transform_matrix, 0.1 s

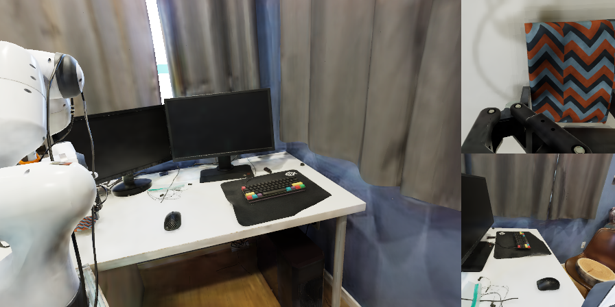R 139 575 16, 2 -3 -100, -88 47 -3, 80. Camera 61 -472 533, 63 71 -32, 72 -68 -9
matrix: -0.474 -0.880 0.016 0.139 -0.880 0.474 -0.027 0.575 0.016 -0.026 -1.000 0.016; gripper: 0.080

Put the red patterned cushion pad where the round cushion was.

matrix: -0.490 -0.870 0.050 0.148 -0.872 0.489 -0.027 0.585 -0.001 -0.057 -0.998 0.013; gripper: 0.088
